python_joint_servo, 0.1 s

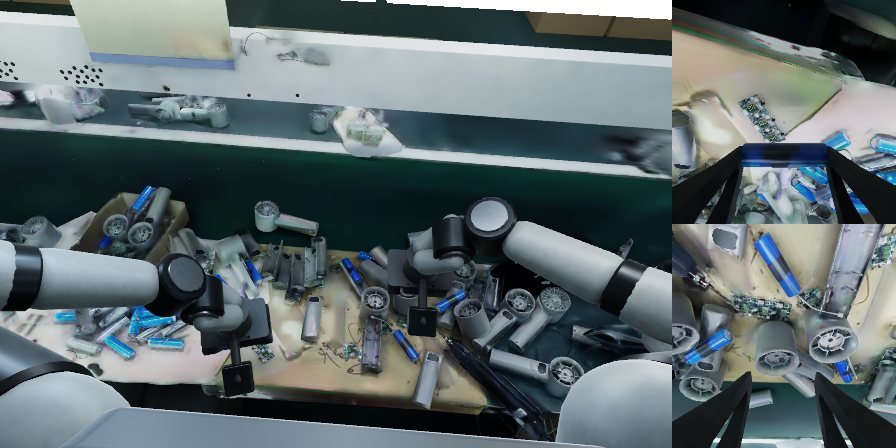R joints -49 50 -59 -110 -54 -38 -65, 424 -106 116, 21 1 -98, -2 100 1, 49. L joints -74 60 -102 -114 -47 -8 -47, 320 183 72, 16 4 -99, -29 96 -1, 63. Camera -24 10 758, 68 3 -73, 8 -100 3
right.servo_j([-0.854, 0.880, -1.023, -1.923, -0.949, -0.663, -1.142])
right.gripper.move(0.049)
left.servo_j([-1.283, 1.046, -1.776, -1.984, -0.820, -0.138, -0.814])
left.gripper.move(0.063)

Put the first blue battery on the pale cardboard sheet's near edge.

right.servo_j([-0.835, 0.813, -1.054, -1.935, -0.966, -0.592, -1.188])
right.gripper.move(0.050)
left.servo_j([-1.300, 1.122, -1.793, -1.944, -0.880, -0.236, -0.728])
left.gripper.move(0.023)
